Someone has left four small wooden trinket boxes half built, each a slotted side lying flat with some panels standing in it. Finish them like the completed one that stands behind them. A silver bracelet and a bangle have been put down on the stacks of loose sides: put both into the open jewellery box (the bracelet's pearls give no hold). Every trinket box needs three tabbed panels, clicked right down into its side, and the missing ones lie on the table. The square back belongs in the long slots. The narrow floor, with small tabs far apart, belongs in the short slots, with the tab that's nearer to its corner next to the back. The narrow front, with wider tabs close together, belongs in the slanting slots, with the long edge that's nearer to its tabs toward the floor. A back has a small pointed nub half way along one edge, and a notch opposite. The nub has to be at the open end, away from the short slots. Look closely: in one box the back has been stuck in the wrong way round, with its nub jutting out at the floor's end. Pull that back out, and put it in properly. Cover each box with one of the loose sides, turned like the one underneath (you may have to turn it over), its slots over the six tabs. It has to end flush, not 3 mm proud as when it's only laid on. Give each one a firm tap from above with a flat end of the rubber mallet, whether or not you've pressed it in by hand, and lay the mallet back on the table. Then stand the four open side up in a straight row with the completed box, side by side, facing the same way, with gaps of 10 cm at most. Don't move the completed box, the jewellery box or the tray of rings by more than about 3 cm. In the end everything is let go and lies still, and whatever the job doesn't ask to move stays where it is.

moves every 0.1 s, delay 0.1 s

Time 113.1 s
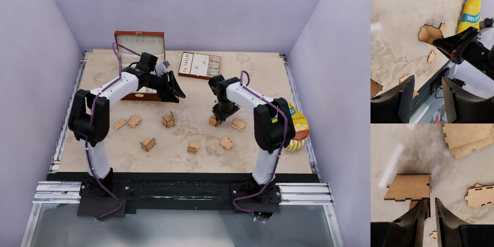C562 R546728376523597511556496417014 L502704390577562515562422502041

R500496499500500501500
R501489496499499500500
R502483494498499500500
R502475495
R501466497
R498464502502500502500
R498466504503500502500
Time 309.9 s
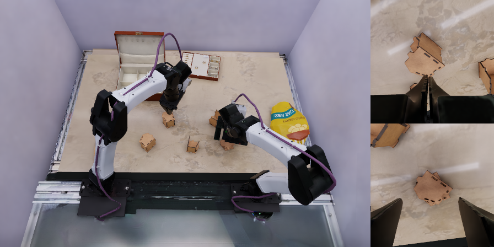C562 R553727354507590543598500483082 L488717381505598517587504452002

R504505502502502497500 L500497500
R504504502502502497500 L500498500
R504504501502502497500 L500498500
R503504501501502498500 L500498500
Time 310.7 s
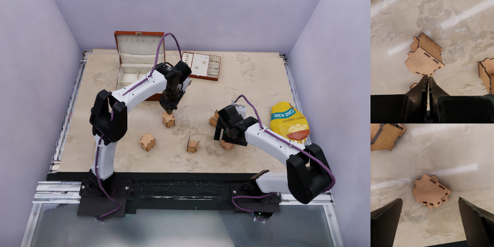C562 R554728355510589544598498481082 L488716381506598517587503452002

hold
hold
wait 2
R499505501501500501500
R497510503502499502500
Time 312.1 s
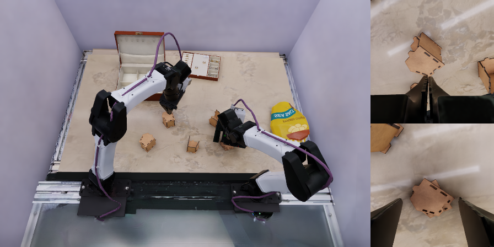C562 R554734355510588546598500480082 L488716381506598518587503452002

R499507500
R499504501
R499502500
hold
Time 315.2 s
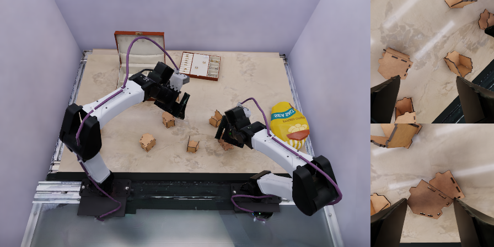C562 R548725355490586549593526473068 L498704374558579522567470433083

R459429507510510561490 L528434488534537451500
R460427506510507562490 L525434486538538454500
R461421505510501562490 L521435484541538457500
R461413505513496562490 L517436482544537460500
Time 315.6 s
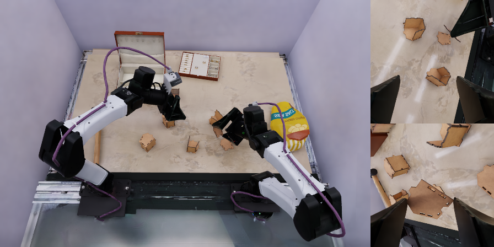C562 R540708358458566562562571467068 L505690369590541515530468410083

R465413504513491558490 L514443484542533466500
R468414501515488553490 L511450486540529472500
R474426500513487543490 L513462491532521479500
R479438500511488533490 L517475496525515485500
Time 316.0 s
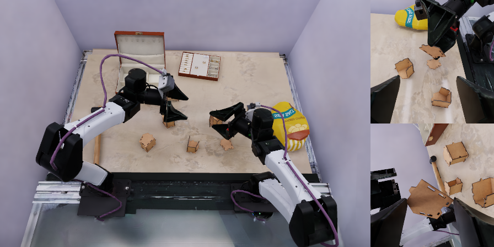C562 R530691361432531566519595475068 L510676364599510496496496400083

R485453500508489524490 L519492499513508492500
R488463499506491518490 L522504501504503498500
R491472498505492512490 L518504499501502500500
R493479497504494509490 L514502501
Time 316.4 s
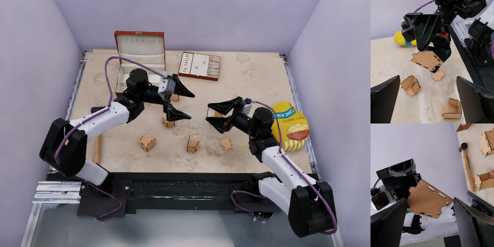C562 R526682363423512563499598479068 L515673362599503487487509401083

R496483497503495506490 L509499506
R496487497502496505490 L506498508
R497489496502496503490 L505498509
R497490496502496503490 L504498509
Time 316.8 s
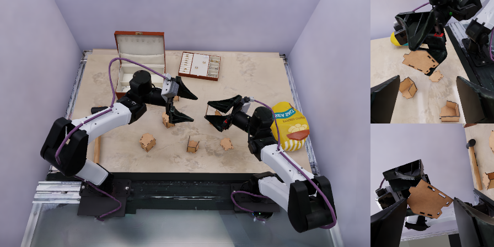C562 R525680364422508561494598480068 L516673361599503486486509401083

R498490495502496502490 L504498508
R498491496502497502490 L504498508
R498491496502497502490 L504497507
R498491496502497502490 L503495506
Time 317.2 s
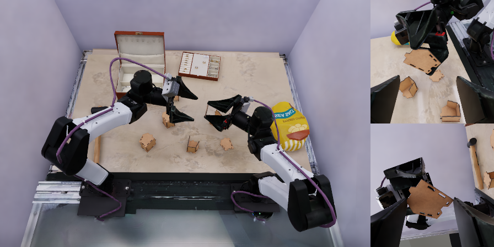C562 R525679363421508561493598479068 L517674362599504487486509401083

R498491496502497501490 L502495503
R499493497502498501490 L501497501
R500494499
R500494500
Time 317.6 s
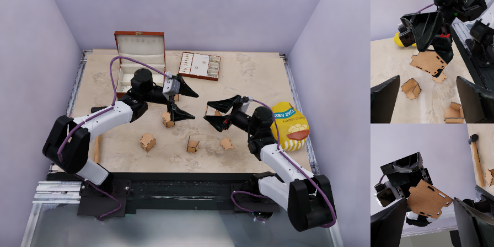C562 R524679362419507559493598479068 L517673363599503487487511401083

R500494501
R500495501
R501495501
R501495501
R500495501
R500496501
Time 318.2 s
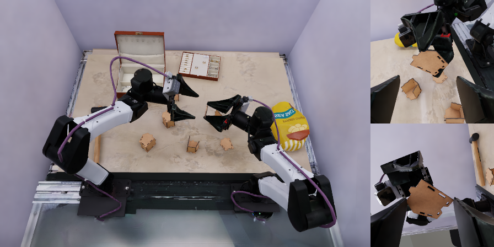C562 R524678362419506558493598480068 L518673363599503487487511401083

R500498501
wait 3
L505502500
L511503500
L518504500
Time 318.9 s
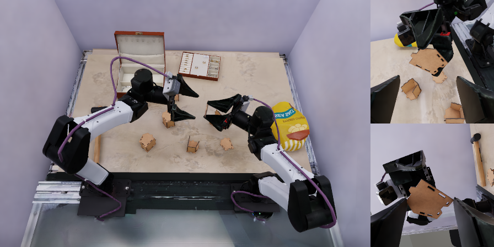C562 R524677362419505558493598481068 L518673363599503487487511401083

L521501500
L520497500
L517494500
L512494500501499499500
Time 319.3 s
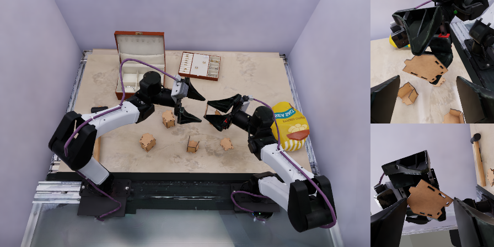C562 R524677362419505558493598481068 L524676361599504485485509402083

L508494501
L505495502
L502495502
L501495502
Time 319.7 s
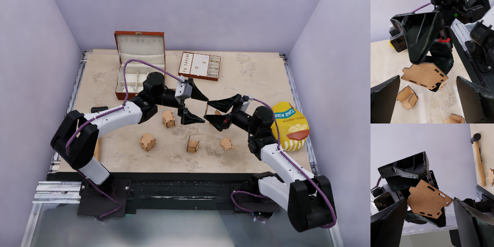C562 R524677362419505558493598481068 L527676360599504485485510402083

L501495502
L501495502
L501495502
L501496502
L500498501
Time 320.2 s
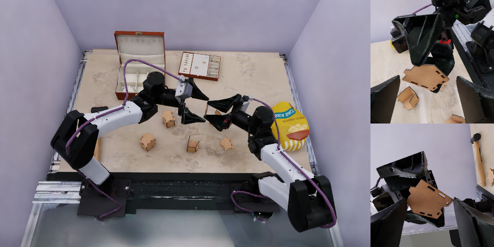C562 R524677362419505558493598481068 L527675361599504486486511402083

hold
hold
hold
L500500500500501500460
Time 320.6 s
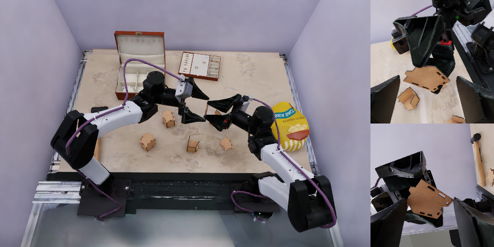C562 R524677362419505558493598481068 L527674361599503486486511402083

L500500500500501500460
L500500500500501500460
L500500500500500500460
L500501500500500500460
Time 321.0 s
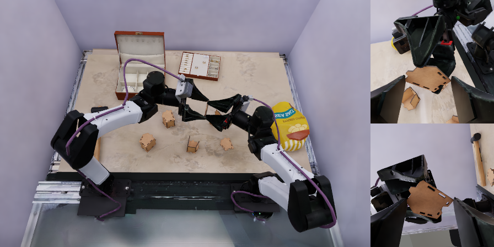C562 R524677362419505558493598481068 L527674361599503487486510402067

L500500500500500500460
hold
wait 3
R500500500500500500520
R500500500500500500520
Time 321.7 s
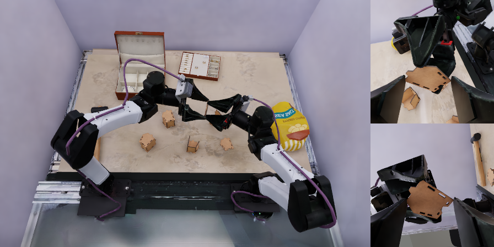C562 R524677362419505558493598481068 L527674361599503487486510402067

R500500500500500500519
hold
hold
hold
